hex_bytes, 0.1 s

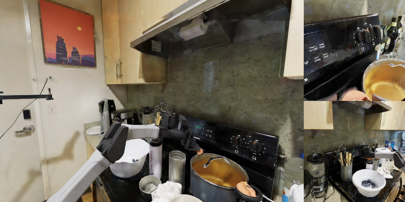R 246 333 642, 98 21 -5, -6 2 -100, 66. Camera 517, 0 12 99, 100 0 0

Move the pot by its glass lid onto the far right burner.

8008008008008008001A6
